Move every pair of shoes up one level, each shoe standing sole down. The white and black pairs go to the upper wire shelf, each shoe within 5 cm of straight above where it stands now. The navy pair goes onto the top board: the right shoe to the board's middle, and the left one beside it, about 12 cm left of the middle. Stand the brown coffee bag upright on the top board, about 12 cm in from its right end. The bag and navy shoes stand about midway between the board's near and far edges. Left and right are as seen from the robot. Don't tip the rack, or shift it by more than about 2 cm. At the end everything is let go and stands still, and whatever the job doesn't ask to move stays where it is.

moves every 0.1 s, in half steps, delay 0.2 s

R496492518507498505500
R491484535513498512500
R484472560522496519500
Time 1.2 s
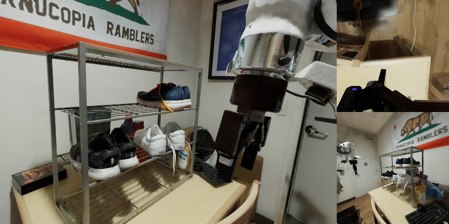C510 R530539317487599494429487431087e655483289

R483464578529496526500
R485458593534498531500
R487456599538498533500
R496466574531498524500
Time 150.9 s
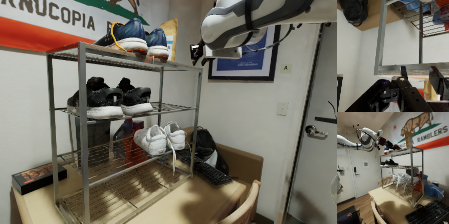C510 R531479444484553583403505477036e591476287

R527622508499508496500
R525620511501508496500
R524618513500508498500
R524618517500508498500
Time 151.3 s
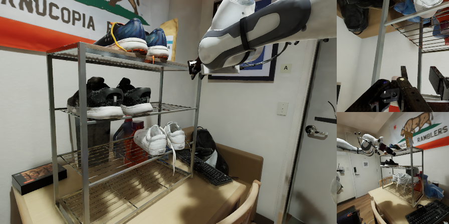C510 R530494442485556581403508477036e589477285

R526616520500508500500
R525616524500508500500
R529588524502510502500
R527590526502508502500
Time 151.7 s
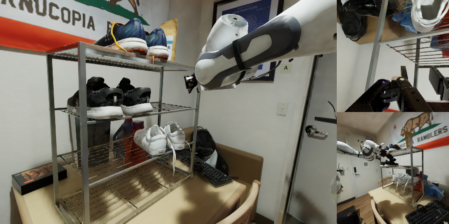C510 R528509441486558580404511475036e587478285

R523594525499508504500
R519608525499506504500
R516612528499504506500
R516604530499504506500
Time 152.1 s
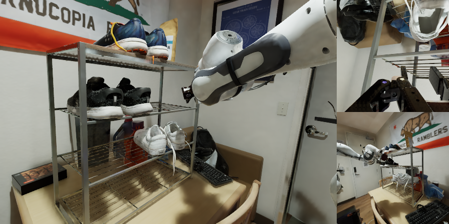C510 R526520442486559580404513474036e585479287

R518592531499504508500
R520578531499506508500
R520566531501506508500
R522556531501506508500
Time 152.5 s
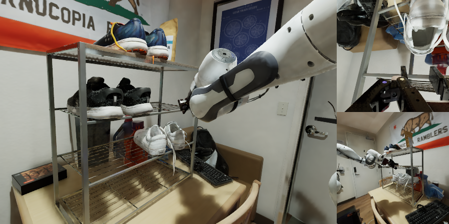C510 R523532442484560579405512471036e583478291

R524550530501506508500
R527546528501506506500
R527544526501506506500
R529544526501506506500
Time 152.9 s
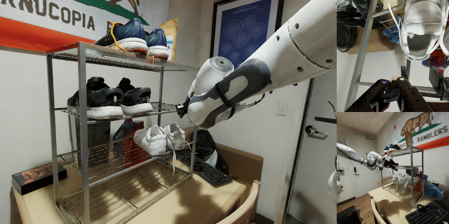C510 R520537444482560578405511470036e581477295

R529542526501508506500
R531540526501508506500
R533534525501508506500
R535530523501508506500
